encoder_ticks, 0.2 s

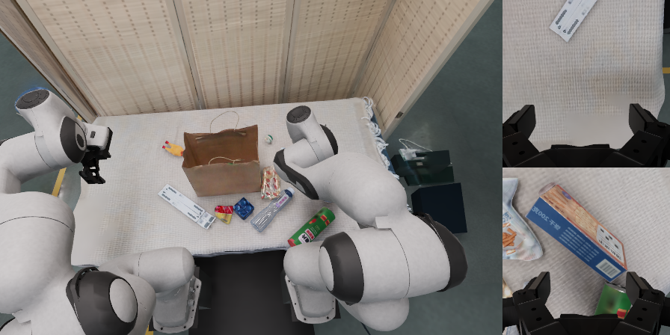R joints 3 -24 0 -158 -24 129 4, 356 -290 207, -3 -32 -95, -51 -81 28, 70. L joints 8 -36 17 -144 10 109 64, 327 419 342, 0 -1 -100, -100 2 0, 85. Camera -122 -35 1132, 47 -2 -88, -6 -100 -1
2083,1772,2044,251,1776,3511,2099,70,2136,1641,2241,410,2161,3287,2781,85

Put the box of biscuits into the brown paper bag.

2091,1805,2044,227,1698,3564,2009,70,2137,1645,2241,412,2162,3286,2784,85
